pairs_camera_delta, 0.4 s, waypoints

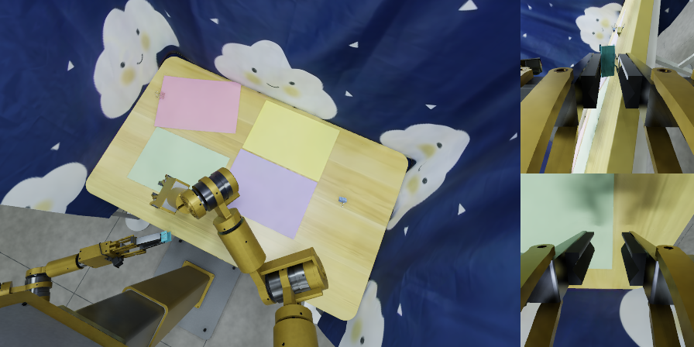R -325 52 841, -52 -2 86, -42 88 -23, 28. L -327 210 841, 96 -26 7, 9 55 83, 17. Camera 893, 1 -24 -97

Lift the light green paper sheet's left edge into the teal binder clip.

R: position x=-4 y=+7 z=+39 rotation rx=+0.1 ry=+0.0 rz=-0.3 grip=+1 | L: position x=+0 y=+0 z=+0 grip=-15
